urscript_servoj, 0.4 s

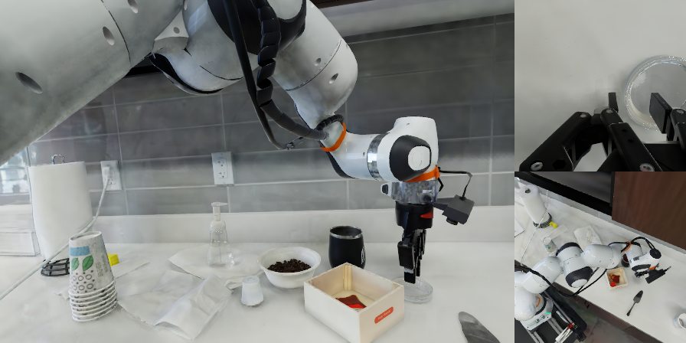R joints -21 51 -8 -79 9 128 -106, 649 -329 28, -2 2 -100, -96 26 2, 34. Camera -15 -303 346, 88 46 -11, 45 -89 -7
servoj([-0.3706, 0.8970, -0.1331, -1.3705, 0.1528, 2.2358, -1.8558])
rq_move(153)

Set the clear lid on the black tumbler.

servoj([-0.3706, 0.9177, -0.1331, -1.3570, 0.1530, 2.2614, -1.8546])
rq_move(151)
